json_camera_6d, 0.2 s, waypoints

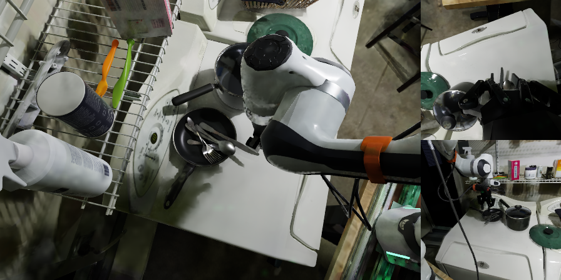R 146 -7 688, 18 38 91, -56 80 -22, 49. Camera 843, 0 -27 -96
{"arm": {"position": [0.146, -0.007, 0.688], "rotation": [0.812, 0.466, -0.351, -0.556, 0.801, -0.222], "gripper": 0.049}}

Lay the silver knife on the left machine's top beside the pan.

{"arm": {"position": [0.118, 0.003, 0.712], "rotation": [0.808, 0.468, -0.358, -0.561, 0.797, -0.223], "gripper": 0.050}}
